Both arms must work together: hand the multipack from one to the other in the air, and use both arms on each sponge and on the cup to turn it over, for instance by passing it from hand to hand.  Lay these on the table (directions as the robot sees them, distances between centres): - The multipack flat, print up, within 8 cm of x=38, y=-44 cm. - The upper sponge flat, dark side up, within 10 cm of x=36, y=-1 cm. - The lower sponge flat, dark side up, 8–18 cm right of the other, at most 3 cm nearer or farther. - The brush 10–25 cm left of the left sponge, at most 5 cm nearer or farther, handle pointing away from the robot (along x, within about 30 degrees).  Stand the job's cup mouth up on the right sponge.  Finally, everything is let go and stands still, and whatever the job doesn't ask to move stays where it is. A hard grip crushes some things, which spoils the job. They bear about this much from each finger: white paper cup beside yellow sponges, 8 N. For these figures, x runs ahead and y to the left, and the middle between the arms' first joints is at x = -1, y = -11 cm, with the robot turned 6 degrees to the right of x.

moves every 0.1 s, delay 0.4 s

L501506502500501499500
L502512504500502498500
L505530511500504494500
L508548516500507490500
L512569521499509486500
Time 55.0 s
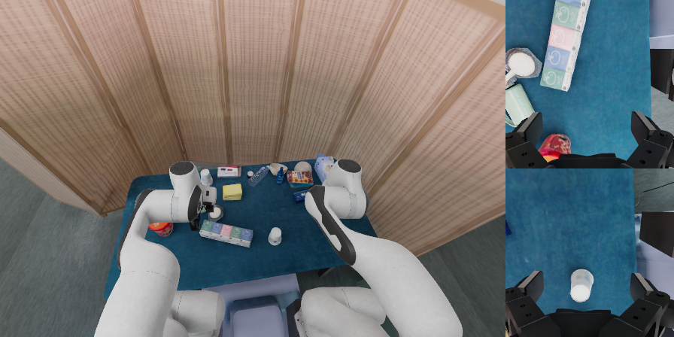C551 R574710356498600499501499400085e576627237 L448712352499600498503498400085e450626235

L515583525498511484500
L516590527497512483500
L516593529497512483500
L514593528497511485500
L511593527498511487500
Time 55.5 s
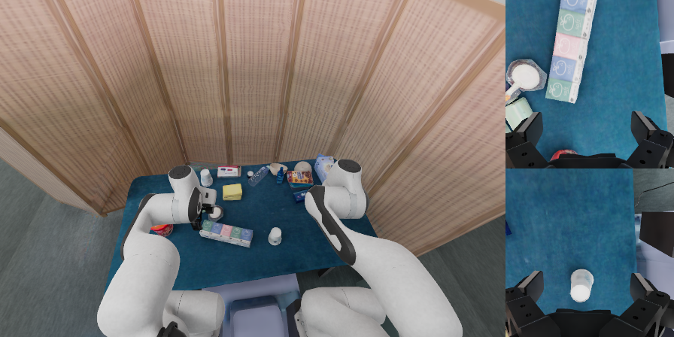C551 R574710356498600499501499400085e576627237 L450724357508600500497500400085e449624244

L506581522498508492500
L502571517499506496500
L499553513499503499500
L499539510
L499527508
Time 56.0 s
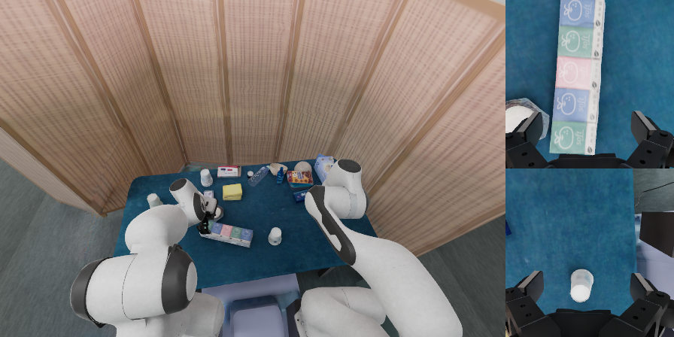C551 R574710356498600499501499400085e576627237 L456752364527596496485500401085e446619273

L500520506
L500514504
L501509503
L502506503
L502504503
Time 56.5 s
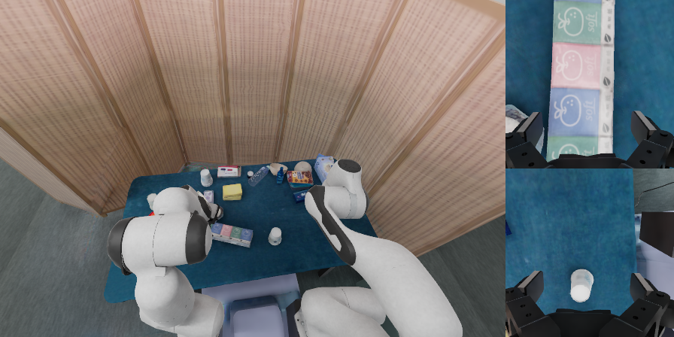C551 R574710356498600499501499400085e576627237 L457771367530595493481499402085e450623296

L502504503
L502504502
L502504501
L501504501
L501502500
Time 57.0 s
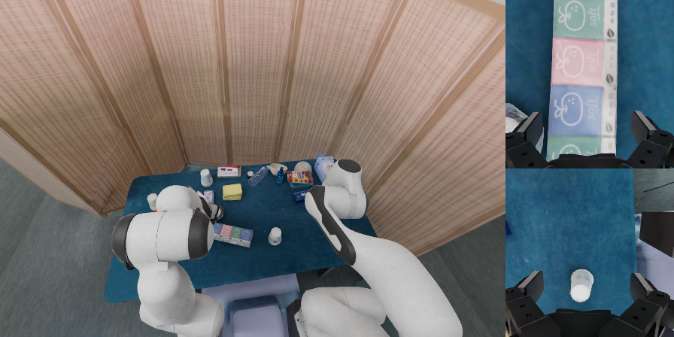C551 R574710356498600499501499400085e576627237 L456773368530595493481499402085e451624299

hold
hold
hold
hold
L501502501500502500500
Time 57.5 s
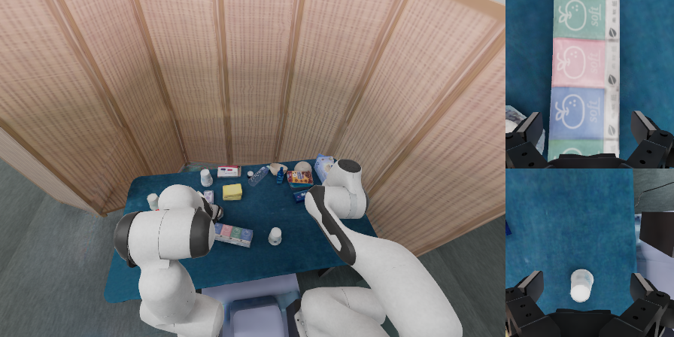C551 R574710356498600499501499400085e576627237 L457775368530595494481500402085e452625300

L502506501
L504512501
L505518500500502500500
L503516500
L503516500
L502514500
L502513501
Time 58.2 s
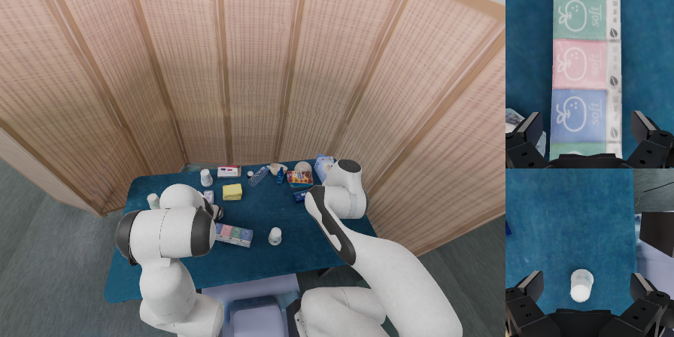C551 R574710356498600499501499400085e576627237 L458776368530595494479500402085e452625302

L502511500
L502510500
L502510501
L502510501
L501509501
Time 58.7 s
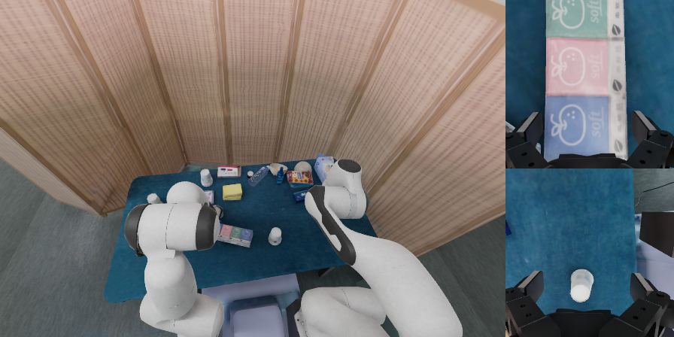C551 R574710356498600499501499400085e576627237 L459781368530595493478500402085e454627306

L500506501
L499504501
L498502501
L498501501
hold
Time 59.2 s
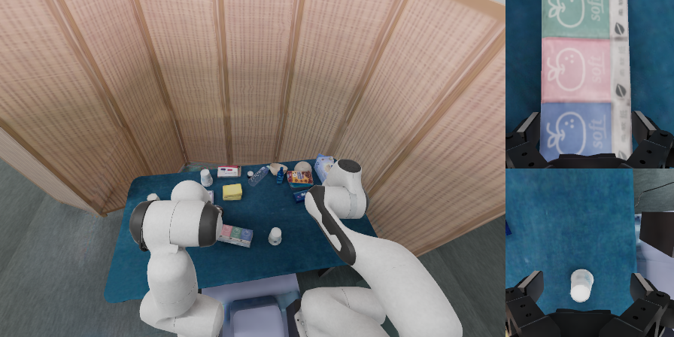C551 R574710356498600499501499400085e576627237 L460784367530595493478500402085e455629309

hold
L499500500500500500460
L499500500500500500460
L500500500500500500460
L500500500500500500460
L500501498499500500460
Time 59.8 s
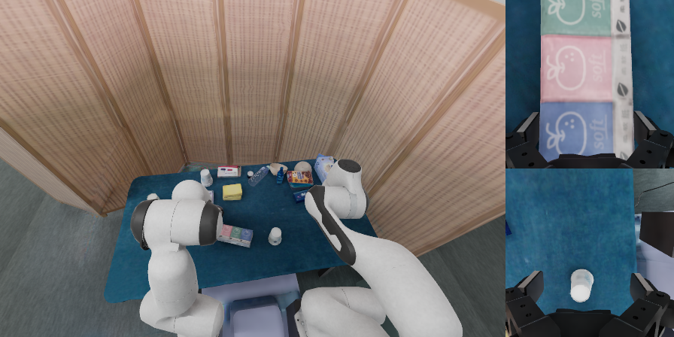C551 R574710356498600499501499400085e576627237 L460785368530595493478500403083e455630310

L500502498499500500460
L500502498499500500460
L500502498
L500502498
L500502498
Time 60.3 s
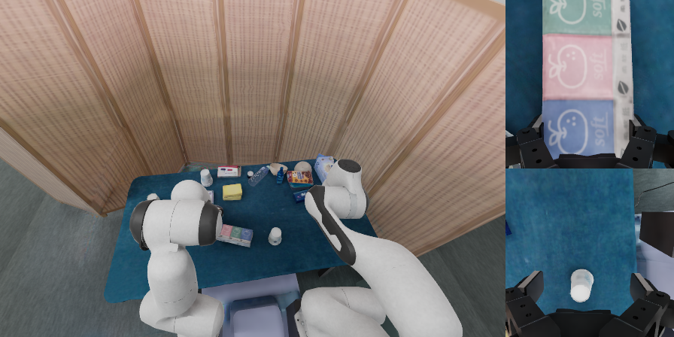C551 R574710356498600499501499400085e576627237 L460785368530595494478501402065e455629310

L500502498
L500496498
L500491498
L501475498
L501459498
R494502502500501501500 L514440502
R489505504500502502500 L527426505
R472511511501504505500 L548427510
R456518517501506508500 L562435513
R437528524501508510500 L571445515
R426535527500510512500 L573453517
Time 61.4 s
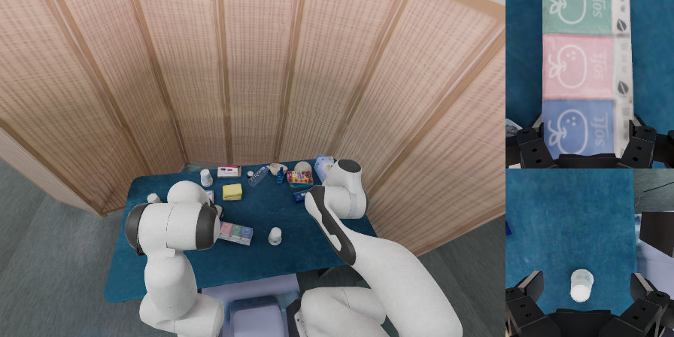C551 R574710356498600499501499400085e576626238 L460778370528596493477499403065e454627305

R420540530499511513500 L565460517
R419541531499512513500 L555464517
R422542531499512513500 L538471512
R425542530499511512500 L525477509
R437544526498509509500 L513485504
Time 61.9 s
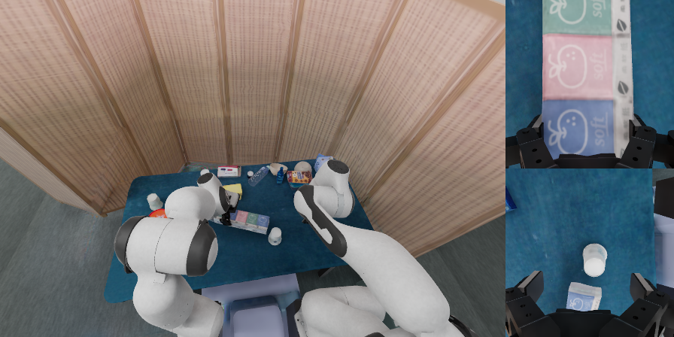C551 R557715363486599503494503400085e576624245 L483759377530595494477501403065e455622293

R448547522498507507500 L505490501
R465542517498505504500 L502492498
R477536512498504502500 L501493497
R487523509499503501500 L501492497
R491512506 L501491498
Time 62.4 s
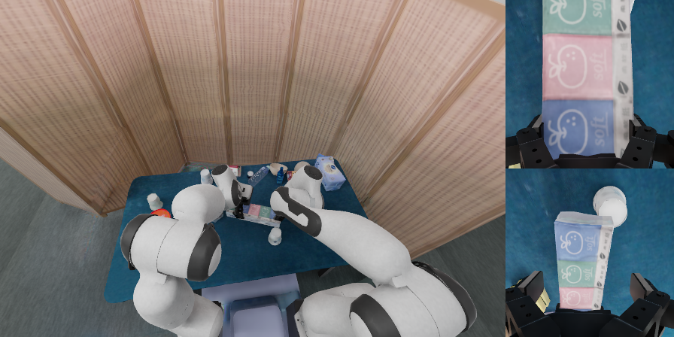C551 R532728371473596507483502401085e575619262 L496752382531595495477502403065e457622293

R493505505 L501492498
R493502503 L501493499
R493502503 L500494498
R494503502 L499496498
R495503501 L498497498
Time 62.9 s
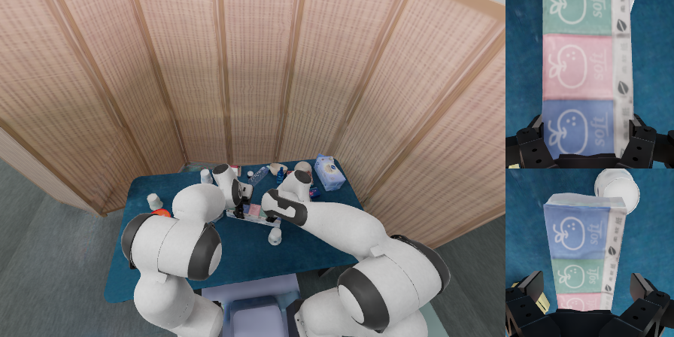C551 R525739375471595506479500402085e571619275 L496752382530595493478500403065e457622293

R496503501 L499499498
R498502501 L499500498
L499501497
L499502497
L499501498
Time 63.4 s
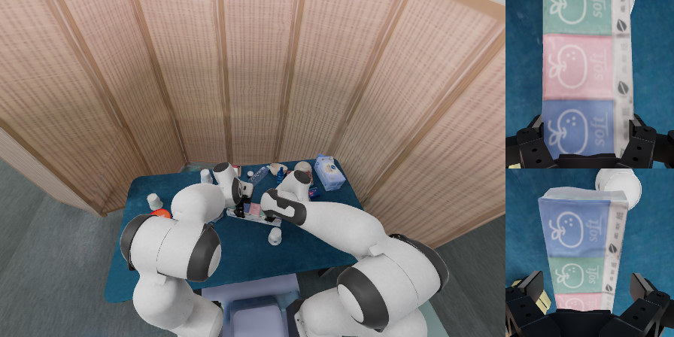C551 R523739375470595507479500402085e571619275 L497750382530595493478500402065e457622292

hold
hold
hold
hold
hold
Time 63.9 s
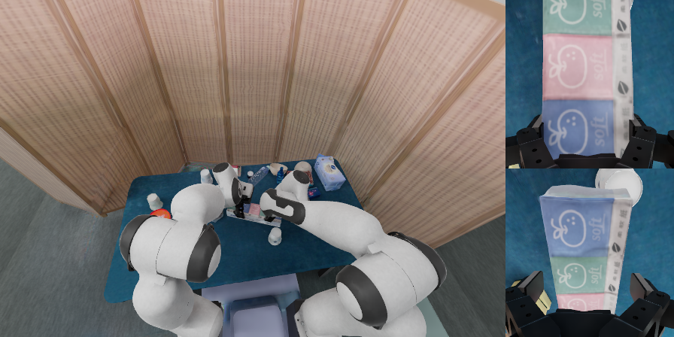C551 R523740376470595507478500402085e571619277 L497750381530595493478499402065e457622292

hold
R500505500
R499509500
R497516500
R496521500500499500500
R496521500
R497519500
R497516500500497500500
R498514500501497500500
R498512501501497500500
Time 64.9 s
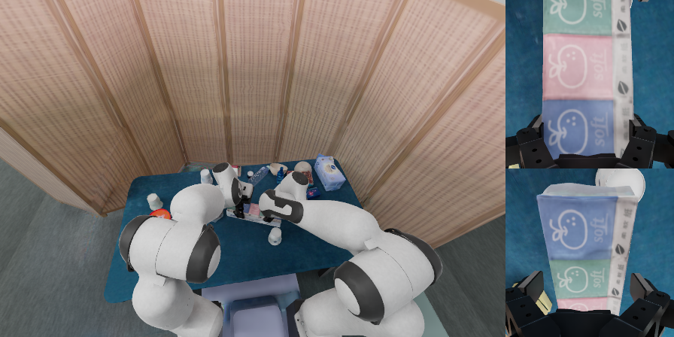C551 R522743376470595507477500403085e570619279 L497750381530595493478499402065e457622292

R497511501501497500500
R497511501501497500500
R497511501501497501500
R498508501501497501500
R499506501501497500500
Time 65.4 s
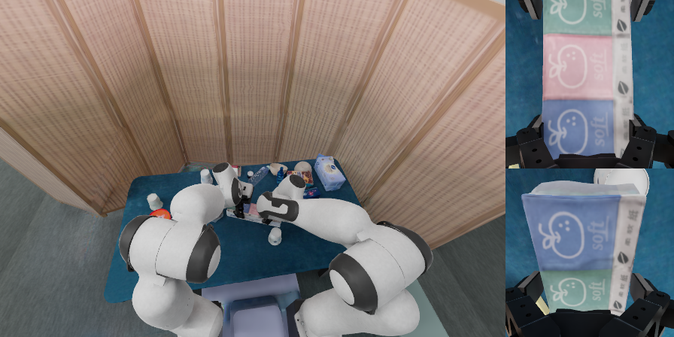C551 R521748376470595507476499403085e569620283 L497750381530595493478499402065e457622292

R500503501501497500500
R500502501501497500500
R500502501501497500500
R500502501501497500500
R500502501501497500500
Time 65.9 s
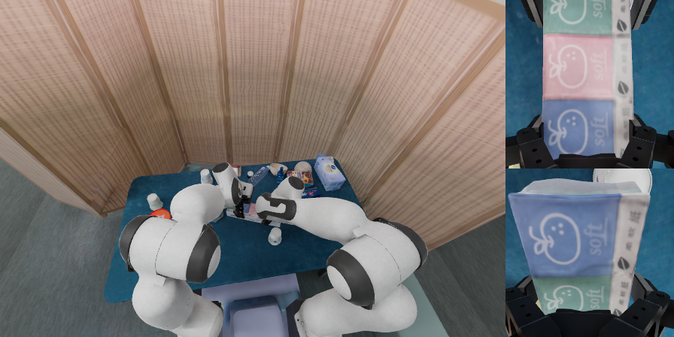C551 R520750376470595507476499403085e568620285 L497750381530595493478500402065e457622292

hold
hold
R500500501500500500460
R500500501500500500460
R500499501500500500460
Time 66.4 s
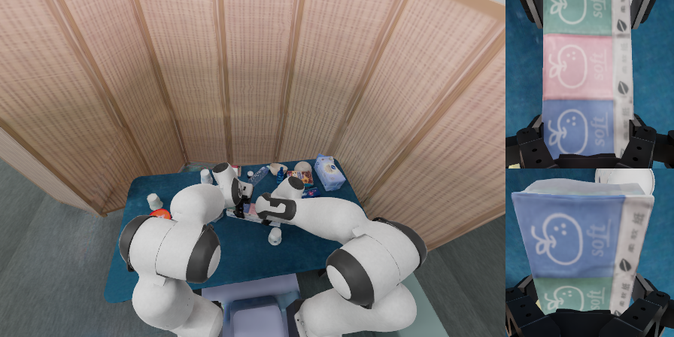C551 R520750376470595507478500402085e568620286 L496750381530595493478500402065e457622292

R500500500499500500460
R500500499499500500460
R501500499499500500460 L502499500
R501500499499500500460 L502499500
R501500499499500500460 L502499500
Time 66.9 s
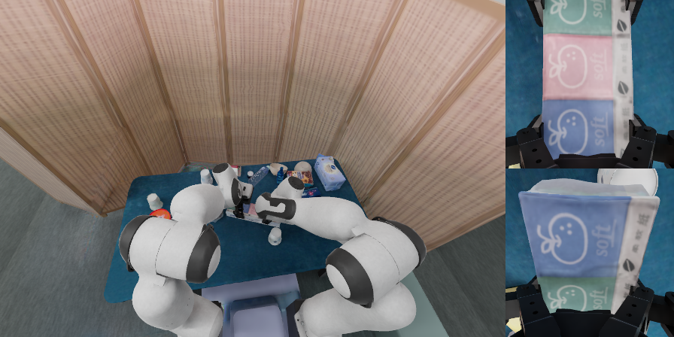C551 R520751377470595507479501402066e567620286 L496750381530595493478500402065e457622292

L502499499
L502499499
L502499499
L502499500
L502499499
L502499500
L502499500
L502499500
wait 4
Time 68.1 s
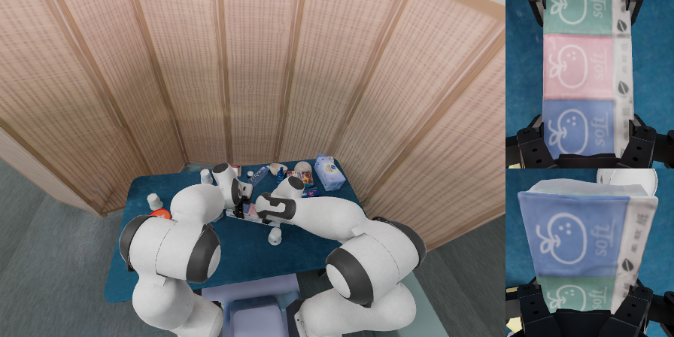C551 R520751376470595507479500402065e567620286 L496750381530595493478500402065e457622292

L502499500500500500520
L501499500500500500520
L501499500500500500520
L500500500500500500513
L497501500
R499499502 L495503498
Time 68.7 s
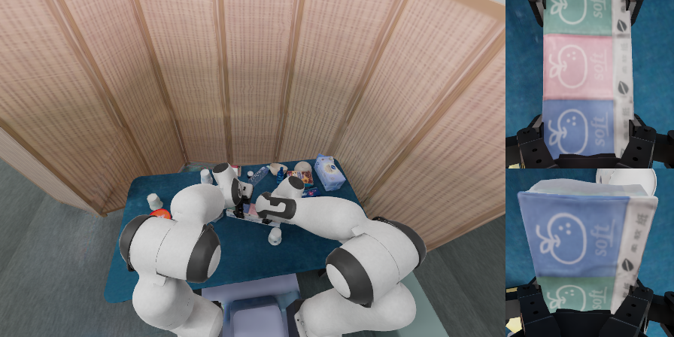C551 R520751376470595506479500402065e568620286 L496750381530595493478500402069e457622292

R499498502 L495503498
R499498502 L495503498
R499499502 L495503498
L496503498
L497503498
L499502499
L498495500
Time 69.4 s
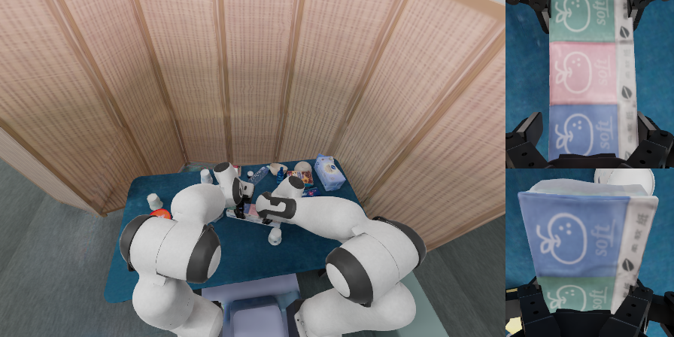C551 R520751376470595505479499402065e568620286 L497750382530595493477500403085e457622292

L497489501
L492474502
L488461503
R508502501 L472456512502503500500
R514503501500499500490 L459457521503506500500
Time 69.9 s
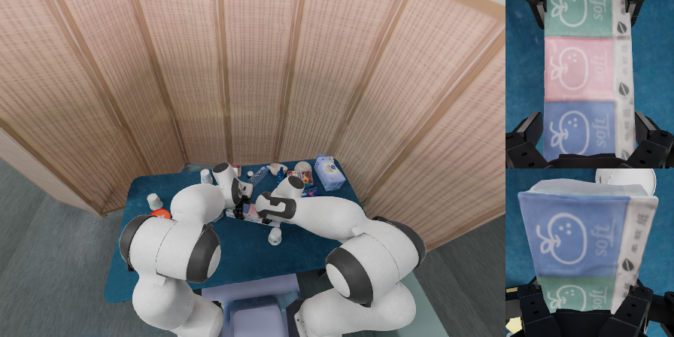C551 R520751376470595506480499402065e567620286 L496750381530595493478499402085e457622292

R534507505500496500490 L443475531505511500500
R552511507500493500490 L433494538505515500500
R573516510500491500490 L429509543506517500500
R585518510499489501490 L429518547505519500500
R590519510498488501490 L430522550505520501500
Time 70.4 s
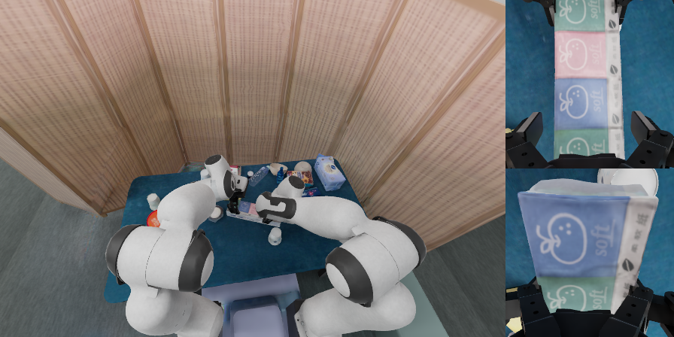C551 R521751377470595506479500402065e568620287 L489739384531595493476501403085e453621287

R590519510498487502490 L432522552505520500500
R587519511498486502490 L432522554505520500500
R585519514498485502490 L433521555505520499500
R584520516497485502490 L433521556505520499500
R584521517497485502490 L432522557506520498500
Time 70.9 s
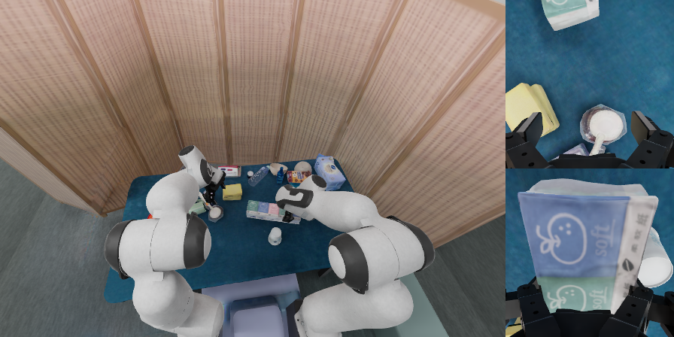C551 R549756382471596505488502401065e572621291 L462739397532595495458509410085e450623296

R578531516497486502490 L435526555505519498500
R571541515498487502490 L437530553505518498500
R546550510498490503490 L457537542503513499500
R522555507497493503490 L476542532502509499500
R504547505498496503490 L494538522501506499500
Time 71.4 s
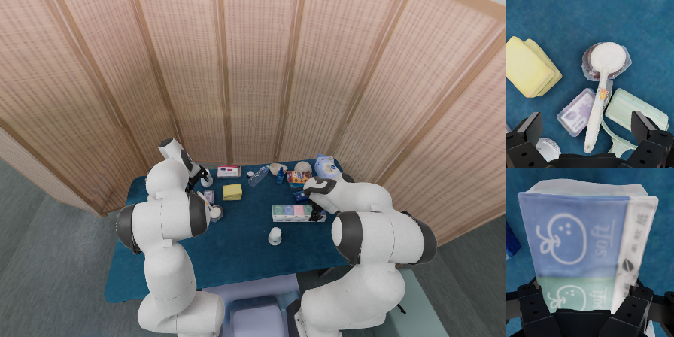C551 R583762386471596501503502400065e578624301 L435745413532595495440516422085e446631313

R496537507500497503490 L503531516501505499500
R495526507501498503490 L504523514502503499500
R497519507502499503490 L502518514502502500500
R500511506502500503490 L500513513503501500500
R500506505502500503490 L499510513503501500500
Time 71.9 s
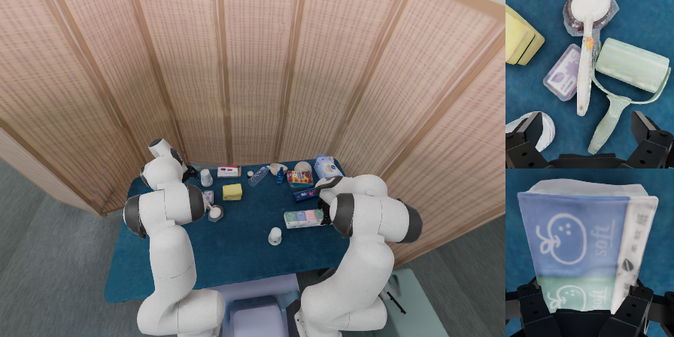C551 R598779387472596495511498401065e583632317 L421757422532594493431518430085e441642327

R501503504 L499508513503501500500
R500502503 L499506513503501501500
R500502503 L499506513503501501500
R500502502 L500506512503501501500
R500502501 L500506510503501500500
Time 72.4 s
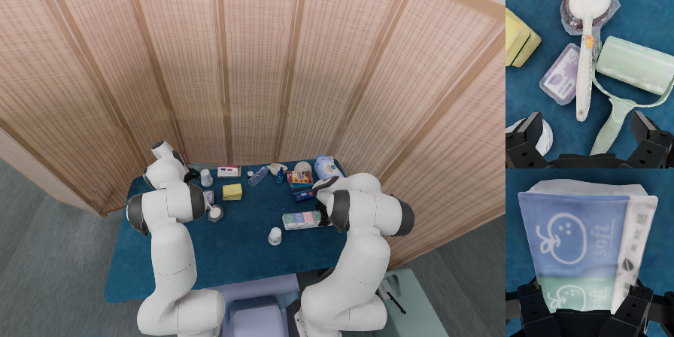C551 R597784388471596495512498401065e583636322 L422761422533594492431518430085e440645329

L500505507
R499502499 L499503504
R499502499
R499502499
R499502499 L501498499
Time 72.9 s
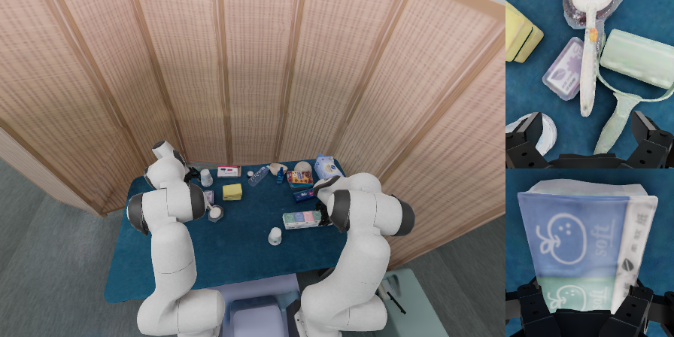C551 R598784389469595497512500401065e584636322 L422762425532594494430520431085e440646330

R499501499 L501498499
R499501499 L501499498
R499501499 L501499498
R499501499 L501499498
R499501498 L501499498
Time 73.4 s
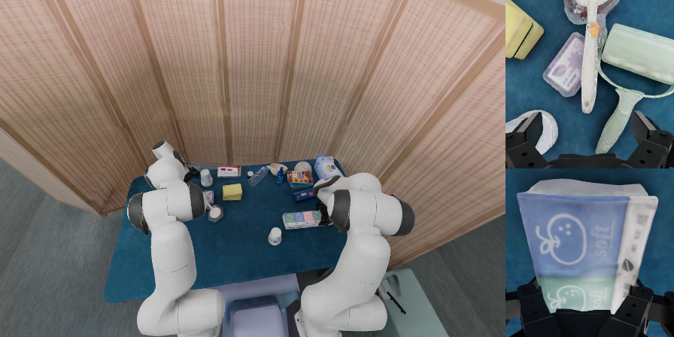C551 R598785389469595497512501401065e584636322 L422763426533594495430520432085e440647331

R499501498 L501499498
R499501498 L501499498
R499501498 L501499498
R499501498 L501499498
R499501498 L501499498
R499501498 L501499498
R499501498 L501499498
R499501498 L501499498
R499501497499500500519 L502505498500501500460
R499501497499500500519 L504511499500501500460
R499501497499500500520 L506521499500501501460
R500500498499500500514 L508528501500501501466
R500497500500500500505 L508532502500501501476
R501495501 L507533503500501501486
R501495501 L505531503
R500495500 L504529503
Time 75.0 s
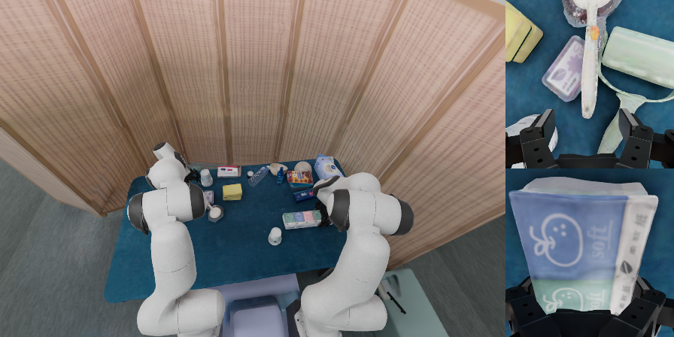C551 R597786388469595496513500401082e584637323 L423765425533594494430520432057e440647331

R500496499 L504526504
R500496498 L504524504
R500496498 L502518504
R500497498 L500513504
R500498497 L499509505
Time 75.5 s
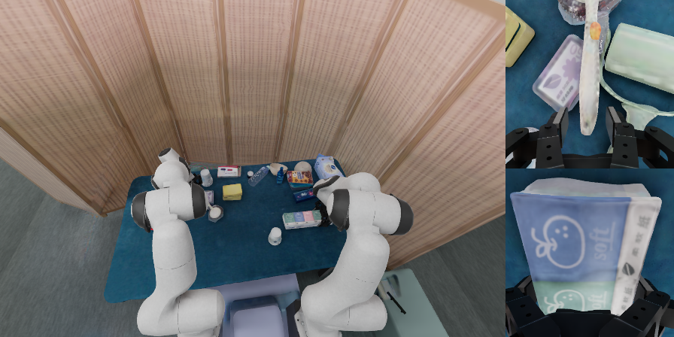C551 R597786389469595496513500401085e584637323 L426773424533594494429520432038e440650333

R500499497 L498507505
R500500497 L498506505
R500501497 L499506505
R500500498 L499505504
R501500499 L499503504
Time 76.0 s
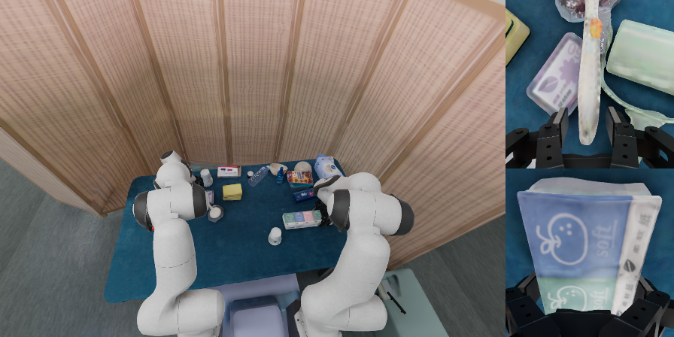C551 R597785389469595497513501401085e584637323 L428778424533594494429520432038e440651334

L498501504
L498500503
L498499501
hold
L499499498
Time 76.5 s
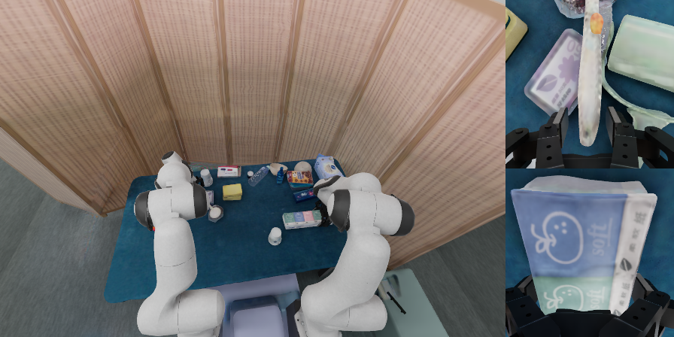C551 R597785389468595496513500401085e584636323 L428780424532594494429520433038e440652335

hold
hold
L501499498
L501500498
hold
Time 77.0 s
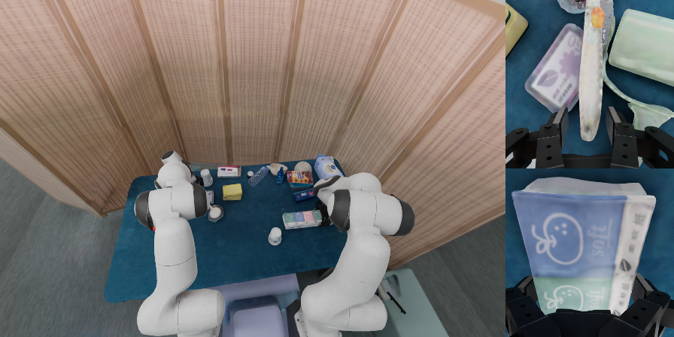C551 R597785389469595496513500401085e584636322 L427780425532595494429520433038e440653336

hold
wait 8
L500499500500500500462
L500499500500500500462
L500499500500500500465
L500499500500500500475
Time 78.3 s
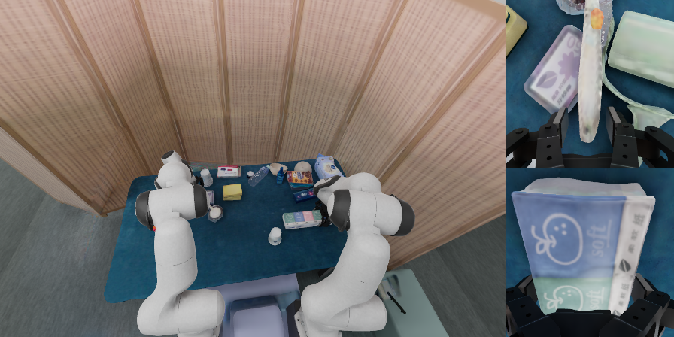C551 R597785389469595496513500401085e584636322 L427780425532595494429520433038e441653336

L500499500500500500480
L500499500500500500480
L500499500500500500480
hold
hold
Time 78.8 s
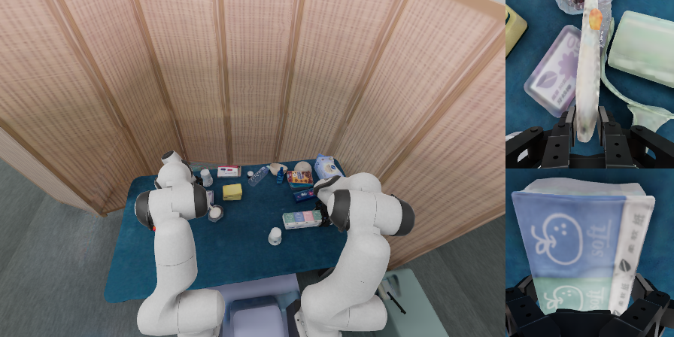C551 R597785389469595496513500401085e584636322 L427780425532595494429520433020e441653336

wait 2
R502494500 L501497500
R504487501 L502494501
R509471501 L506485502
R513455501 L509477503
R489451507500500499500 L513465504
R465452514501500498500 L515456505
R435465519501499497500 L518448502
R415478519500499496500 L518443499499500501490
R408489518500499495500 L515449483498506502490
R410494519500499494500 L512456467498511502490
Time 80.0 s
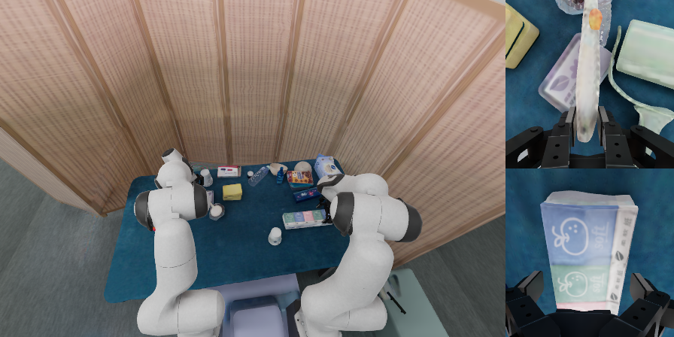C551 R601776390471596496513500401085e584633317 L429776426533594494428521434020e441651334

R415496521501499494500 L505475449499516503490
R418495525502500494500 L500490437499520502490
R419495529502500494500 L496502430500522502490
R419497532502500494500 L495507428500523501490
R418500534502500494500 L493508430501523502490
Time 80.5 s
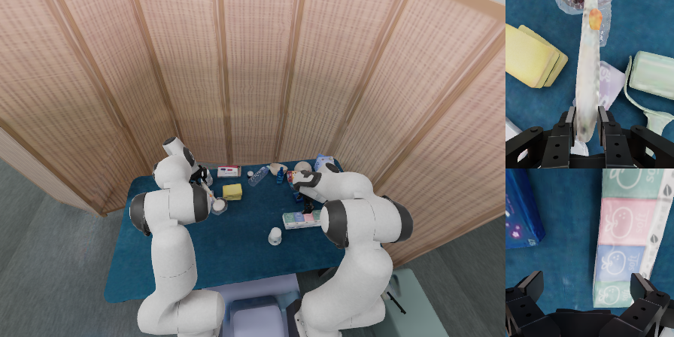C551 R572766398476597496514500401085e574629312 L436757426534594493425522437020e444643328

R417502535501500494500 L492507432502523502490
R416503535501500494500 L491507434503523502490
R415503535500500494500 L492507435504523502490
R415503534499500494500 L492513438504523502490
R414502535499500494500 L492517440504522502490
